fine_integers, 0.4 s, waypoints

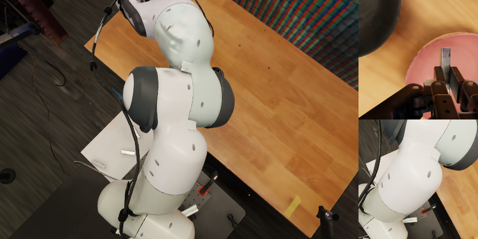R 510 508 132, 6 6 -100, -68 73 0, 8. Camera 139 22 1006, 14 14 -98, 71 -71 0
51014,50842,13223,-11194,28524,533,849

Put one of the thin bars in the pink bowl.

53582,55755,8178,-12237,27886,642,0
